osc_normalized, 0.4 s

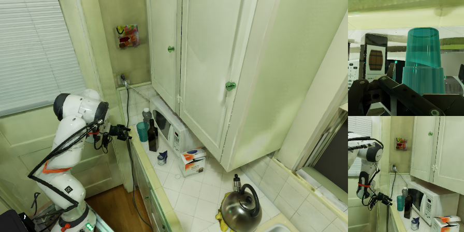R 552 222 82, 71 -53 -46, 59 81 -1, 88. Camera -77 -654 1006, 64 49 -59, 61 -79 1

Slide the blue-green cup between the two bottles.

[0.169, -0.122, -0.073, 0.000, 0.000, 0.000, -1.00]
